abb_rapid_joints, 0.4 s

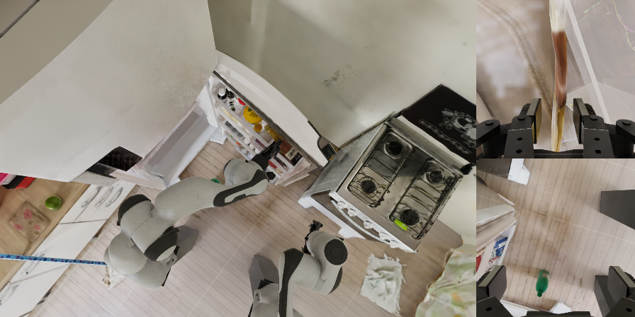R joints 1 -41 1 -153 1 114 46, 337 -293 315, 3 1 -100, -100 0 -3, 85. L joints -7 24 -23 -111 158 149 -88, 675 -47 259, 91 -32 -26, -10 43 -90, 28. Camera 339 8 1475, 17 7 -98, 36 -93 0
T_ROB_R: MoveAbsJ [1.1,-41.1,0.5,-152.8,1.1,113.5,45.8], vmax, fine, tool0;
T_ROB_R: g_MoveTo 85.0;
T_ROB_L: MoveAbsJ [-7.3,23.8,-22.5,-110.6,158.1,149.0,-87.7], vmax, fine, tool0;
T_ROB_L: g_MoveTo 27.8;

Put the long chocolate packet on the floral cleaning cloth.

T_ROB_L: MoveAbsJ [-6.8,25.6,-23.3,-108.5,157.6,149.8,-85.1], vmax, fine, tool0;
T_ROB_L: g_MoveTo 27.9;
